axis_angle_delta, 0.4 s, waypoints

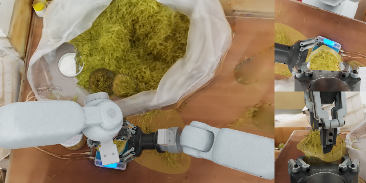R 314 86 84, -3 90 -43, 100 4 1, 85. L 307 70 138, 0 -1 -100, -33 95 -1, 78. Camera 133 -27 1250, 29 3 -96, 10 -100 0

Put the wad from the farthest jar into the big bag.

right position: 0.0 0.0 -0.2; rotation: -0.48 0.31 -0.82 0.9; gripper: 7.4
left position: 0.2 0.0 1.4; rotation: 0.61 0.24 -0.75 0.4; gripper: 7.2
